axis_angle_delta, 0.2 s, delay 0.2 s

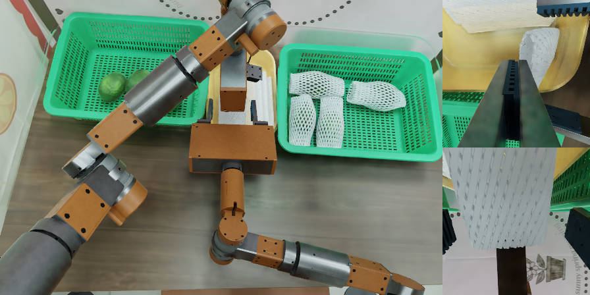R 528 63 123, 93 -4 -37, 5 100 0, 80. L 557 62 145, 4 -4 -100, -100 4 -5, 0. Camera 186 106 823, 34 -3 -94, -2 -100 2

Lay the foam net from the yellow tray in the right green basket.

right position: 0.7 0.0 -0.3; rotation: 0.89 -0.01 -0.46 0.2; gripper: 7.9
left position: 0.0 0.0 0.0
